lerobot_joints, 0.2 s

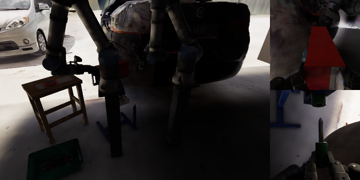R joints -45 -123 -146 30 92 -71, 415 -14 566, 34 38 -86, 81 34 47, 20. L joints -6 -115 -134 -100 62 173, 266 330 651, 37 -91 -17, -93 -37 1, 62. Camera -888 276 1096, 85 -18 -49, -20 -98 0
{"right_j1.pos": -45.1, "right_j2.pos": -123.1, "right_j3.pos": -146.0, "right_j4.pos": 29.8, "right_j5.pos": 91.8, "right_j6.pos": -71.2, "right_grip.pos": 23, "left_j1.pos": -6.4, "left_j2.pos": -115.0, "left_j3.pos": -134.0, "left_j4.pos": -99.8, "left_j5.pos": 62.3, "left_j6.pos": 173.4, "left_grip.pos": 70}

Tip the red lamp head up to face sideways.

{"right_j1.pos": -43.3, "right_j2.pos": -123.4, "right_j3.pos": -146.2, "right_j4.pos": 30.3, "right_j5.pos": 90.9, "right_j6.pos": -69.6, "right_grip.pos": 0, "left_j1.pos": -6.4, "left_j2.pos": -115.0, "left_j3.pos": -134.0, "left_j4.pos": -99.8, "left_j5.pos": 62.3, "left_j6.pos": 173.4, "left_grip.pos": 24}
